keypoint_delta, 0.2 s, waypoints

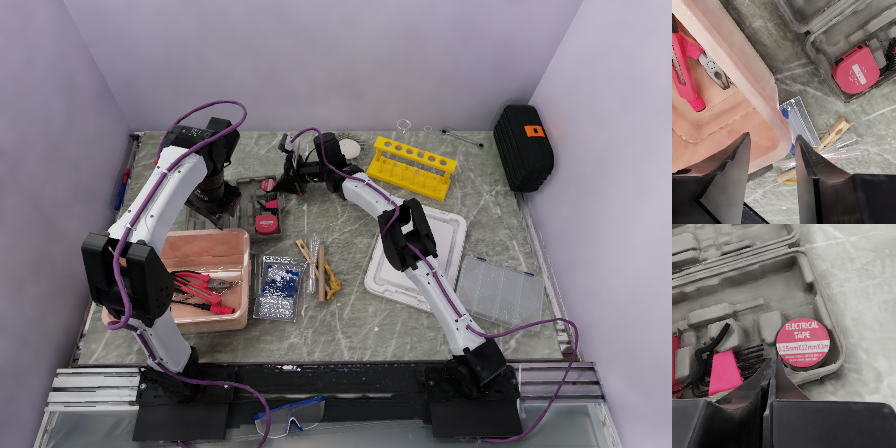R -146 926 678, -96 27 5, 10 16 98, 0. L -232 776 482, -23 96 13, 50 0 87, 34. Camera 965, 2 86 52, 100 -2 0

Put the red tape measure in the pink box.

R503503500501503504502504504 L517508540522501498521506509
